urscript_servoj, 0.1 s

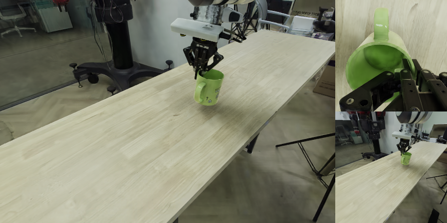R joints -7 33 -5 -112 13 146 59, 611 -118 122, 4 8 -100, 99 16 6, 7. Camera 286 338 413, 57 -54 -62, -70 -71 -4
servoj([-0.1163, 0.5777, -0.0951, -1.9606, 0.2300, 2.5563, 1.0318])
rq_move(234)

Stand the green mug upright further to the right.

servoj([-0.4230, 0.4802, 0.1869, -2.0496, 0.7061, 2.5835, 0.5994])
rq_move(255)
